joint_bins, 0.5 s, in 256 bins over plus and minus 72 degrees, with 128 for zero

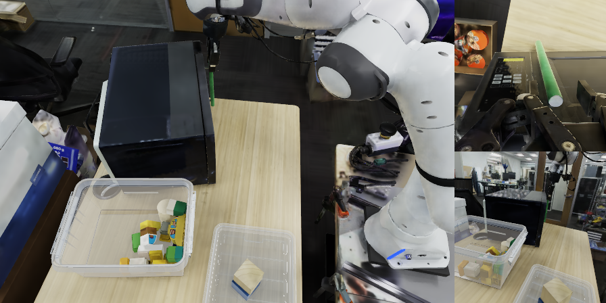R joints -10 36 -35 -81 30 112 -68, 602 -400 225, 11 6 -99, -31 95 2, 47. Camera 396 413 849, 11 -59 -80, -98 -18 0

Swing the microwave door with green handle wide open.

128 127 128 127 128 129 128 0
